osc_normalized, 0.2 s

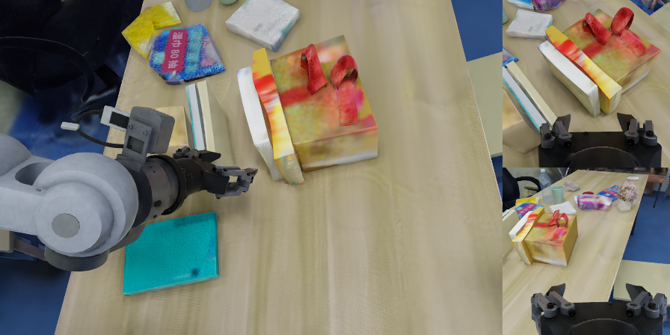R 298 -451 260, 75 30 -58, 37 -93 -1, 90. L 426 -27 180, 55 -23 -80, -44 -90 -5, 70. Camera 133 -212 710, 46 26 -85, 6 -96 -26

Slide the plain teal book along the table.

[0.000, 0.000, 0.000, 0.000, 0.000, 0.000, -1.00, -0.022, -0.149, -0.121, 0.025, 0.003, -0.304, -0.56]
